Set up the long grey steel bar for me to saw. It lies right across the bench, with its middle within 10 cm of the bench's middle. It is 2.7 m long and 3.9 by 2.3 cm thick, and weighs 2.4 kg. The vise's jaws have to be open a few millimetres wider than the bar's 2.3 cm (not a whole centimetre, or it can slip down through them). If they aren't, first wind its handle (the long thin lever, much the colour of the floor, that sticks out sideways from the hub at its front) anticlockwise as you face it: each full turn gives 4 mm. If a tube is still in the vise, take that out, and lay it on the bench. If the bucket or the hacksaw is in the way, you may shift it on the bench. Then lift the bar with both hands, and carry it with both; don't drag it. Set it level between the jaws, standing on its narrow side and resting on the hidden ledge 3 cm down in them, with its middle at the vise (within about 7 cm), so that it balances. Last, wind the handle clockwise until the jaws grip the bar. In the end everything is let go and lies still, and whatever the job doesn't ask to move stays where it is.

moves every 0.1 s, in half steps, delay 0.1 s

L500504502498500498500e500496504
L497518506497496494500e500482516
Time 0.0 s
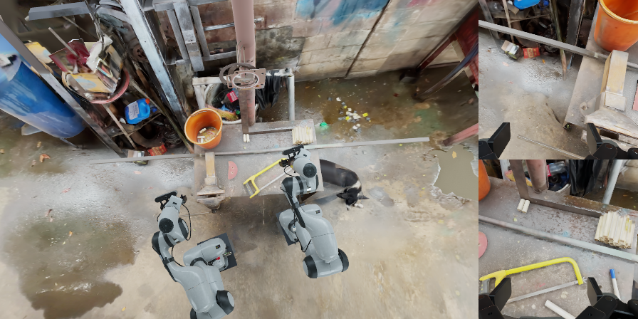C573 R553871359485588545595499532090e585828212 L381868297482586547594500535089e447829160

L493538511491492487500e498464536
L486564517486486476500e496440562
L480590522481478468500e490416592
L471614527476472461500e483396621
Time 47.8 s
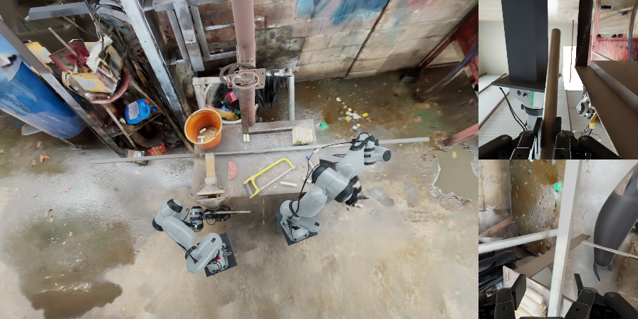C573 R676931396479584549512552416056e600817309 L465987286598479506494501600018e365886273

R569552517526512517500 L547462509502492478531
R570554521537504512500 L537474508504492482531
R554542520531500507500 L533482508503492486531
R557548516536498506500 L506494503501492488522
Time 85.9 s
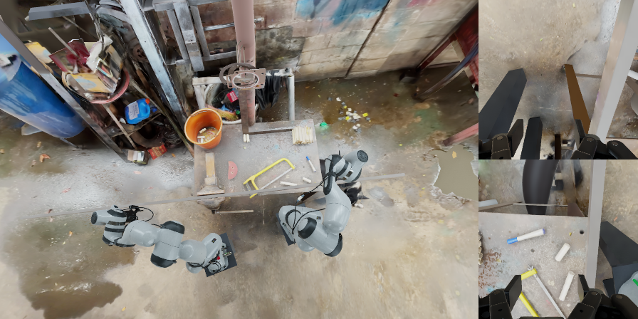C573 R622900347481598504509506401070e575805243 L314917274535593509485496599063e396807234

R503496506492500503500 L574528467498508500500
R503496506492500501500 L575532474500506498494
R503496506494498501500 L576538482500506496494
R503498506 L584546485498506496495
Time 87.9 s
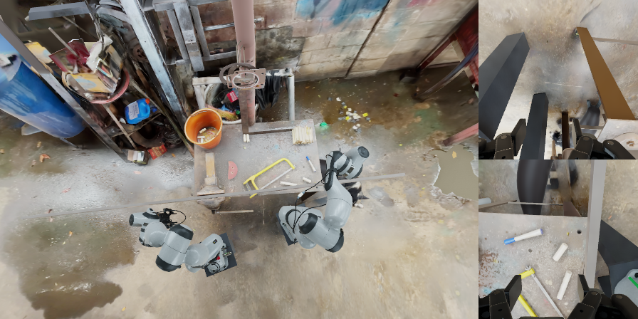C573 R623899348480598500510502401070e576804247 L362948272549587508486499599058e405803230

R496502498 L532514503506504499500
R496504498 L528512503506504499500
R498504498 L526512503
L526512503
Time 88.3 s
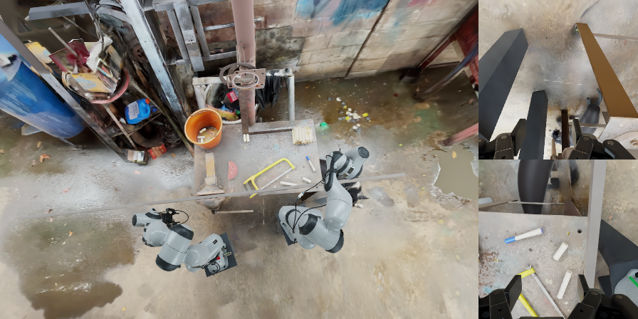C573 R622899348479598500510502401070e576804247 L365949272550586509485499599058e405803231

L526512503
L524510502
L518508502
L514504503
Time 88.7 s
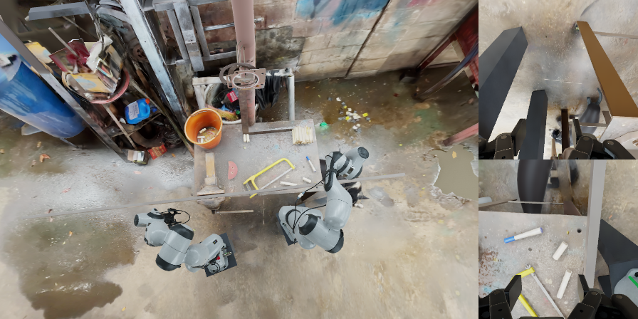C573 R622900347479598500510502401070e576804247 L367951273551586509485499599058e405803231

L510502503
L510502503
L510502503
L508502501
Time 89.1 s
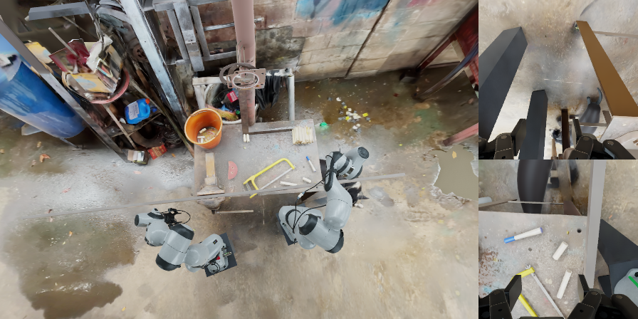C573 R622900347479598500510502401070e576804247 L368951273551586509486498599058e405803231

L506500501
L502498498
L500496498
L500496498
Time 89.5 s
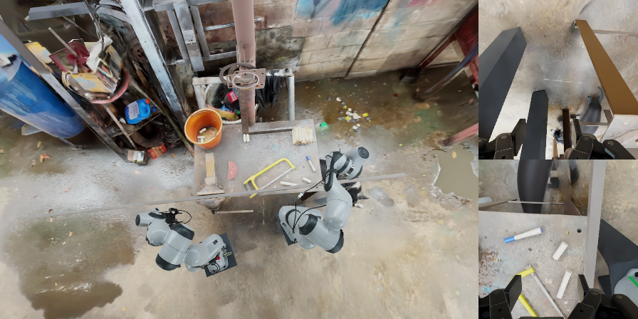C573 R622900347479598500510502401070e576804247 L369952273551586509488497599058e405803231

L500496498
L500496498
hold
hold
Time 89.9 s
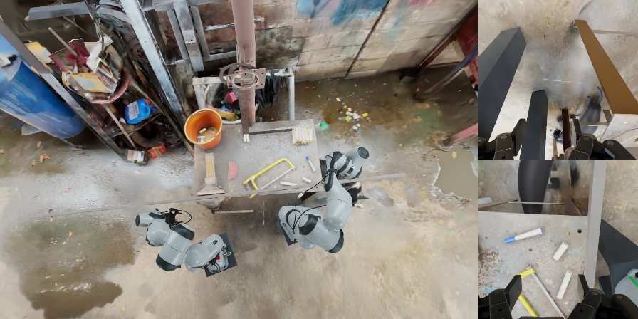C573 R622900348479598500510503401070e576804247 L369951273550586509487497599058e406803231

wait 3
L500506498498500498500e491504509
L503518494495502493500e480510522
L509536489489504487500e459520544
L518560482484506478500e432536569
